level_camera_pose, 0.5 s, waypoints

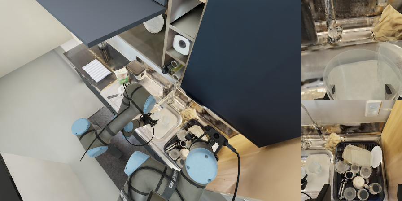R 229 661 136, 35 86 36, 70 1 -71, 88. L 46 1226 485, 75 48 46, 53 -1 -85, 70. Camera 1300, 0 88 47, 100 0 0
R557665284535586536570501429088 L511806371575548546553499415070

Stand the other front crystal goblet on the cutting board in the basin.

R567706295525594524594481473088 L511807371577546544550500413029
